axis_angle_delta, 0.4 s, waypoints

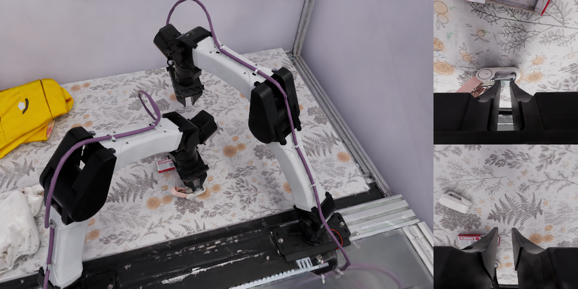R 439 -69 146, 42 2 -91, 7 -100 1, 23. L 213 -37 34, 10 -4 -99, 21 -98 6, 14. Camera -194 5 795, 56 -15 -81, -25 -97 0

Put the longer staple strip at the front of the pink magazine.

right gripper: 2.3
left position: 0.4 0.0 0.2; rotation: 0.11 -0.99 0.02 2.0; gripper: 2.9
